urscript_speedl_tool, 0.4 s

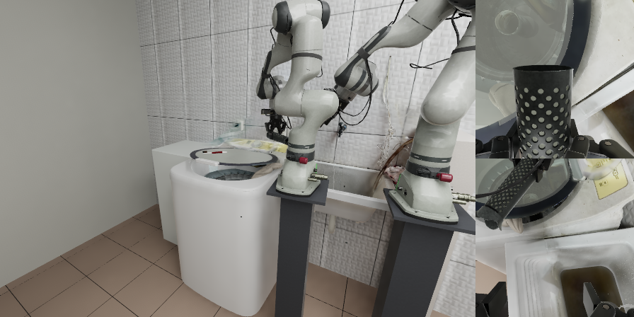R 457 199 1193, -39 85 36, 67 0 74, 80. L 228 294 1330, 0 100 -5, 93 2 36, 50. Camera 513, 0 31 95, 100 1 0

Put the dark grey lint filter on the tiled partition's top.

speedl(in_tool([0.000, 0.000, 0.000, 0.00, 0.00, 0.00]), a=5) # right
rq_move(24) # right
speedl(in_tool([-0.086, 0.108, -0.031, -0.05, 0.03, -0.57]), a=5) # left
rq_move(225) # left
